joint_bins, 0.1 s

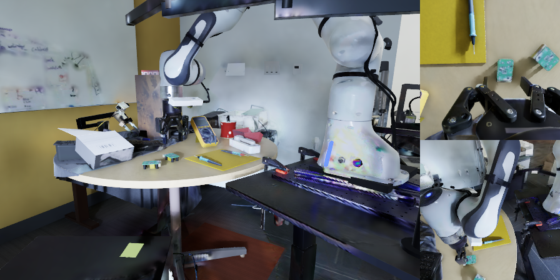R joints 16 35 7 -111 -5 145 20, 569 242 76, -1 2 -100, -6 100 2, 71. Camera -335 761 304, 77 -60 -21, -62 -79 -1

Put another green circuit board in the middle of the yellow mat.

128 129 128 128 128 129 127 203
